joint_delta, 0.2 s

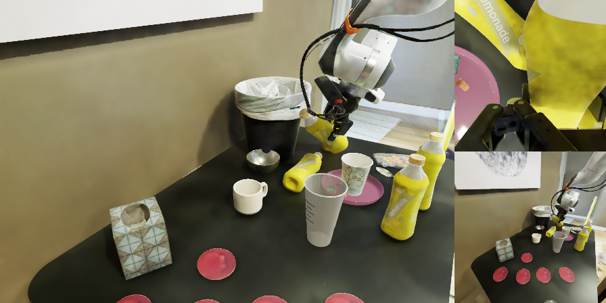R joints -13 34 -17 -113 52 157 59, 582 -328 145, 34 1 -94, 71 -66 26, 61. Camera 219 573 564, 61 -65 -46, -75 -66 -5

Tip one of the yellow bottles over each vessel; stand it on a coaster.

R501474500476499497499461
